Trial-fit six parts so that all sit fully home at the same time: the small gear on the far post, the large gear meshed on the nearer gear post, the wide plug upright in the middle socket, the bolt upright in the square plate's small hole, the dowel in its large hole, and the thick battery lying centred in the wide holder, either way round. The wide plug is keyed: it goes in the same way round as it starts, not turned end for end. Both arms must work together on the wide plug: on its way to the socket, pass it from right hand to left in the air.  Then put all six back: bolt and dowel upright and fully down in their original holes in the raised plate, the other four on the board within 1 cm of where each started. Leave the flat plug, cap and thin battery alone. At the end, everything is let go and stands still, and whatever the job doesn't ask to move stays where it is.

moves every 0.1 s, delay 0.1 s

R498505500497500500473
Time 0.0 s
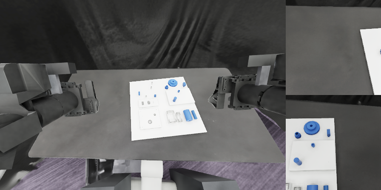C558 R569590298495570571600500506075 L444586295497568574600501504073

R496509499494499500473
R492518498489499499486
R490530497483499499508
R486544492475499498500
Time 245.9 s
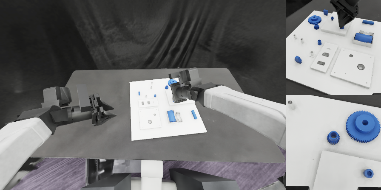C558 R540633325483580557596500529013 L463608296581543541545501411034

R500492499499500500515
R500491500
R499490501
R499490502
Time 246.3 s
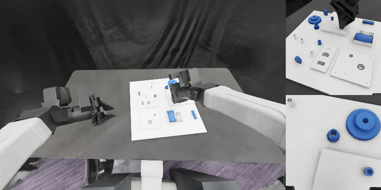C558 R541634324483581556596500529027 L463608296581543541545501411034

R499491502
R499485502503500501500
R499480501505500501500
R499468502508500502500
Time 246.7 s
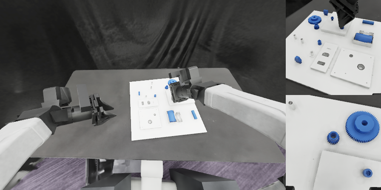C558 R540632324483581556596500529027 L463608296581543541545501411034

R499456503512500503500
R498446505515500504500
R498444505516500504500
R497464496507501503520
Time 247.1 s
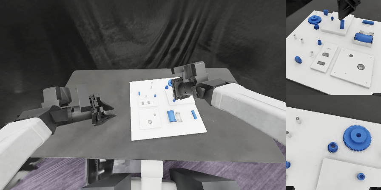C558 R540619326481574564596500529027 L463608296581543541545501411034

R495482488499502501520
R493497478489504499509
R492503469483506498500
R489506463479507497500
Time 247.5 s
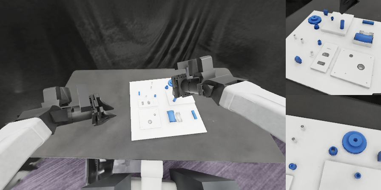C558 R539614322481577562596502527047 L463608296581543541545501411034

R490513459476507496500
R493521455473508495500
R495525453471509494500
R495525452470509494500
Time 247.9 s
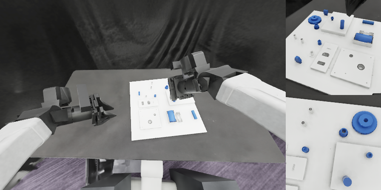C558 R535615312485588545598506521047 L463608296581543541545501411034

R494521453471509494500
R494522463476508494500
R494525472480506495500
R495529482485504496500
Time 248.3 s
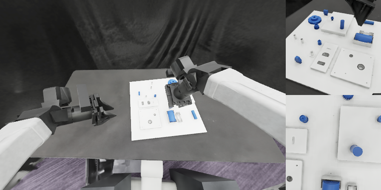C558 R533620302492597524599505513047 L463608296581543541545501411034

R496529490489503496500
R497522495493502497500
R496518496495501498500
R496516497496500498500
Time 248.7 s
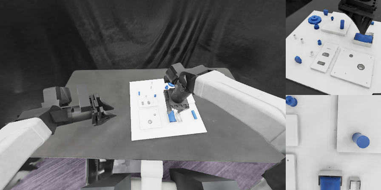C558 R533626299496599515599503511047 L463608296581543541545501411034

R497516497496500498500
R497515497496500498500
R497515497496500498500
R497514497496500498500
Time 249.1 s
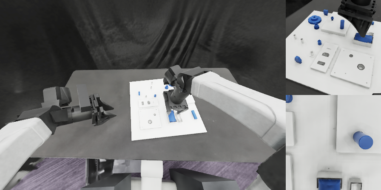C558 R534629299497599512599502510047 L463608296581543541545501411034

R497515497496500498500
R497515496496500498500
R497513497497500498500
R496510497
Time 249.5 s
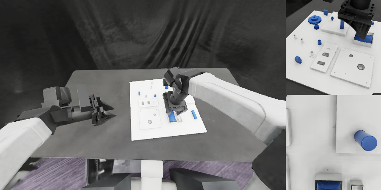C558 R534631298498600510599501510047 L463608296581543541545501411034

R496508498
R496507498
R496507498
R496507498
R497506498
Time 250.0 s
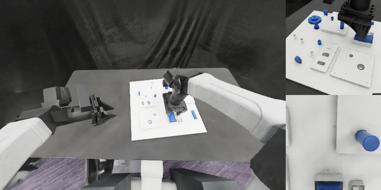C558 R533632298498600508599501511047 L463608296581543541545501411034

R498504499
hold
hold
hold
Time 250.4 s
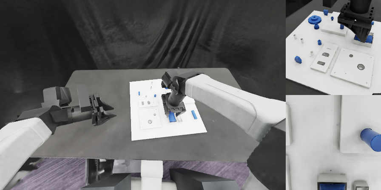C558 R533633298499600508599501510047 L463608296581543541545501411034

R501501501500500500460
R501501501500500500460
R501501501500500500467
R500501501500500501473
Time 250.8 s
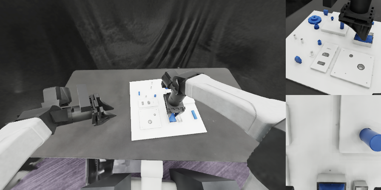C558 R533633298499600508599500510028 L463608296581543541545501411034

R500501501500500501473
R500501501500500501473
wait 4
R499490501503500501490
R500480501505500503490
R500464502509500504490
R500448503513501506490
R512449503512500505490
